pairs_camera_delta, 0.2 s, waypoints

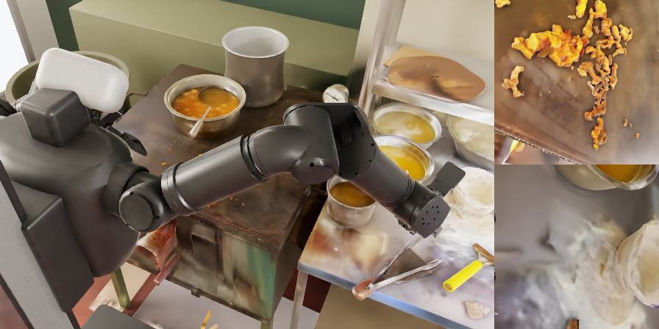R 453 150 1157, 40 23 89, 68 58 -45, 40. L -305 8 1362, 69 51 51, 4 68 -73, 92. Camera 1006, 2 -74 -68

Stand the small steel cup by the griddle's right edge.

R: position x=-67 y=-41 z=+65 rotation rx=-1.8 ry=-10.5 rz=+1.9 grip=+1 | L: position x=+0 y=+0 z=+0 grip=-1
